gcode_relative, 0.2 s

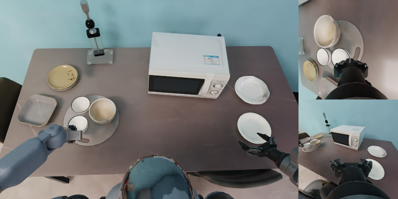R 294 -454 254, 73 31 -60, 37 -93 -4, 103. L 404 394 33, 38 0 -93, -93 0 -38, 7. Camera 15 19 1121, 48 -3 -87, -2 -100 2

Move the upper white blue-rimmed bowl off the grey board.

T2 G91 G1 X0.7 Y0.1 Z4.9 A0.1 B-0.2 C0.1 S0.0
